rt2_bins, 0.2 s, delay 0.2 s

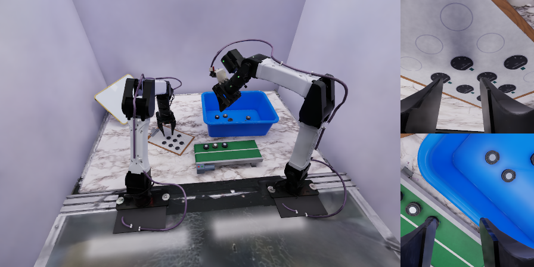R 318 -57 218, 41 37 -83, 68 -73 1, 46. L 354 219 39, -2 1 -100, 19 -98 -1, 40. Camera -386 112 710, 73 -6 -68, -8 -100 0

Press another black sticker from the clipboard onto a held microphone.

0 142 127 122 127 129 124 124 128 128 128 128 128 128 143
